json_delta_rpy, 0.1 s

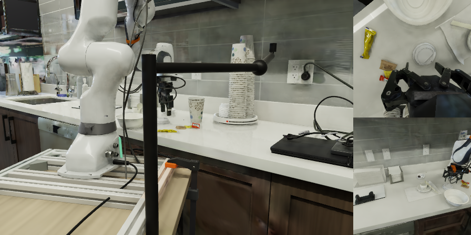R 498 -114 49, 7 0 -100, 84 54 6, 83. Camera -797 -399 283, 97 17 -19, 18 -98 0

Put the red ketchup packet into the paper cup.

{"arm": {"position": {"x": -6.5, "y": -12.0, "z": 1.5}, "rotation": {"roll": 1.9, "pitch": -2.0, "yaw": -8.1}, "grip": 0.87}}
